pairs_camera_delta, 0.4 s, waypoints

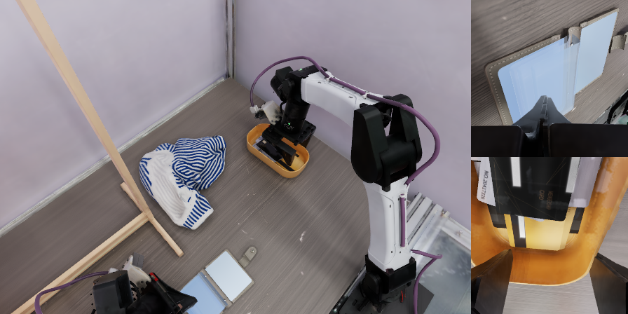R 169 -12 860, -6 57 82, 63 -62 47, 68. L -101 313 664, 42 -4 91, 57 -76 -30, 0. Camera 759, 0 -54 -84

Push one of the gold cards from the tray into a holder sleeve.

R: position x=-5 y=-4 z=-5 rotation rx=+4.8 ry=+0.2 rz=+0.7 grip=-9 | L: position x=-1 y=+8 z=+3 rotation rx=-2.4 ry=-1.4 rz=+0.6 grip=+1
